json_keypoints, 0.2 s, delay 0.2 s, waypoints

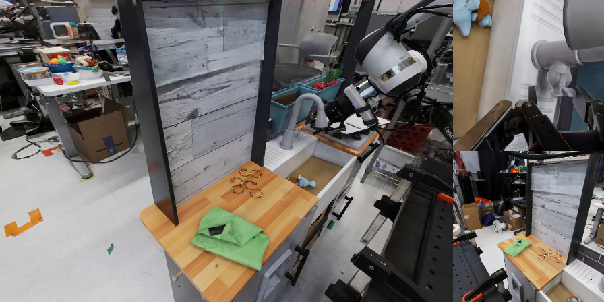R 666 -339 82, 54 40 -73, 73 20 65, 45. Camera 366 390 449, 59 -58 -56, -68 -73 4
{"arm": {"points": [600.3, -388.0, 170.6, 641.8, -345.7, 61.3, 689.5, -333.1, 103.6]}}

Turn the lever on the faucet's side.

{"arm": {"points": [570.0, -411.6, 234.9, 598.7, -373.4, 114.5, 670.2, -352.7, 177.6]}}
